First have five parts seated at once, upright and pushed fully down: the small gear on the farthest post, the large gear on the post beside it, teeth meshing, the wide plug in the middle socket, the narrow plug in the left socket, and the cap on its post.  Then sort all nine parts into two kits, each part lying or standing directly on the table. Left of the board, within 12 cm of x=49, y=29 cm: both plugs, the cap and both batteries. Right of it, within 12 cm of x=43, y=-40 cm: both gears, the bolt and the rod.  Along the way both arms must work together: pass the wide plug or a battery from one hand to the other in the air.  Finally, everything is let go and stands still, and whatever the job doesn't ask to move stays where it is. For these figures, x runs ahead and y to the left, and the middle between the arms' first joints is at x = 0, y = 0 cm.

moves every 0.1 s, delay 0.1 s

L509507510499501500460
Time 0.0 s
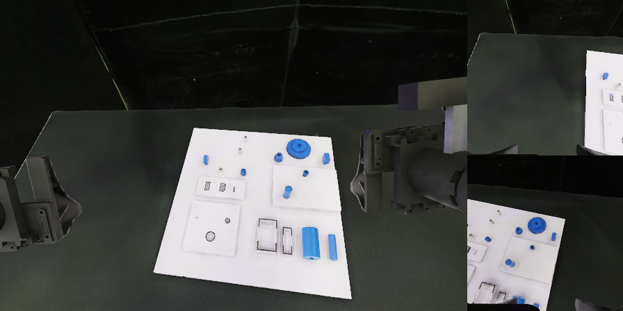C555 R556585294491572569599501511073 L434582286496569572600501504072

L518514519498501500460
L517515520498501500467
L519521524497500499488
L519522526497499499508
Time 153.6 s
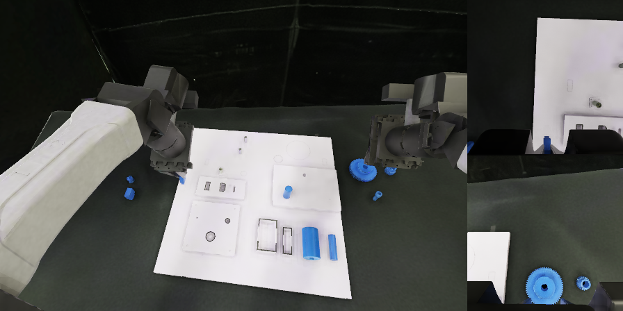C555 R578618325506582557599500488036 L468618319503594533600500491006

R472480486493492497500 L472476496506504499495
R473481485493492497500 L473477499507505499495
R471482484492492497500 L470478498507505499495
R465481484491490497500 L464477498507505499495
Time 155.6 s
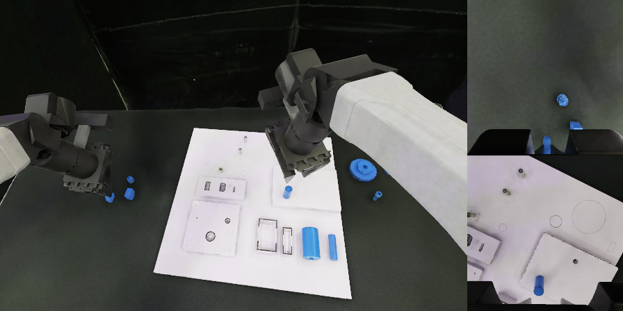C555 R531611312492597524595500531036 L427626313506595530599497488006

R494503495497499500500 L497490508508502502495
R494504496 L498491506507502502495
R494505497 L498492505507502501495
R494508497 L498493506507502501495
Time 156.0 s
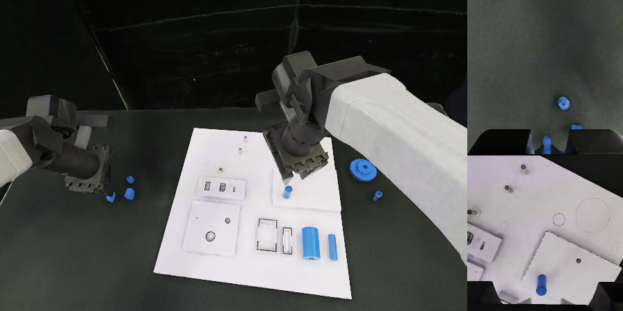C555 R531612311492597522595500532036 L426627313506595531599498488006

R495507497 L498492505507501501495
R495507497 L498489506507501501495
R495507497 L499487506507501502495
R495507497 L499486506506501501495
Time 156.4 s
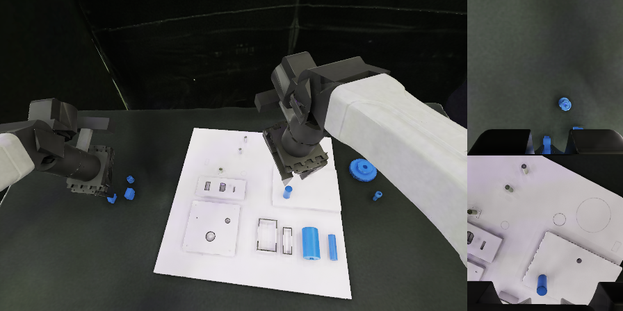C555 R530612311492597522595500532036 L426628313506595532599498488006

R495507497 L499486505506501501495
R495506498 L499486505506501501495
R497503499 L499487504506501501495
R498501500 L499487504505501501495
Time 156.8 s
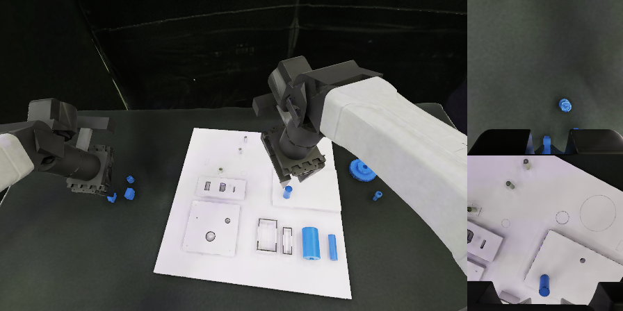C555 R530613310493598520595501532036 L426628314506594533599498487006

L499490504504501501495
L499495503
hold
L500502499
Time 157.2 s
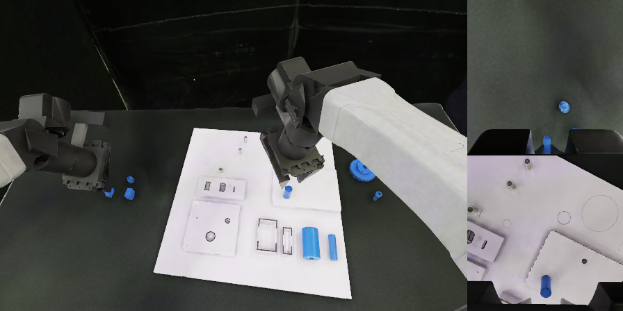C555 R529614310492598520595501532036 L426625315505593537599500487006

L500502498
L500502499
L500502499
L500502498
L500502498
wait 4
R500507500 L501503500
R500512501 L501505500
